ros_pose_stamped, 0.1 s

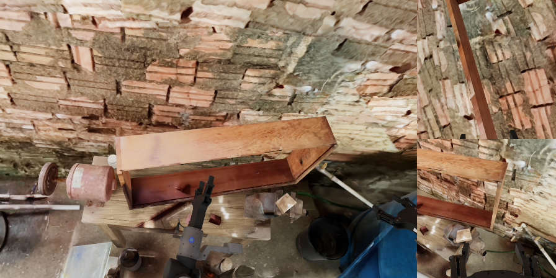R 360 -430 437, 76 30 -58, 37 -93 0, 70. L 465 61 339, 96 -28 7, 15 27 -95, 69. Camera 158 180 1179, 47 -14 -87, -6 -99 13
right_pose: {position: {x: 0.3600, y: -0.4297, z: 0.4374}, orientation: {x: -0.871, y: -0.168, z: -0.453, w: 0.086}}
right_gripper: {position: 0.0704}
left_pose: {position: {x: 0.4652, y: 0.0605, z: 0.3388}, orientation: {x: -0.319, y: 0.601, z: -0.512, w: 0.524}}
left_gripper: {position: 0.0694}

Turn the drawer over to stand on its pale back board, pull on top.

left_pose: {position: {x: 0.4746, y: 0.0601, z: 0.3543}, orientation: {x: -0.409, y: 0.553, z: -0.498, w: 0.528}}
left_gripper: {position: 0.0704}
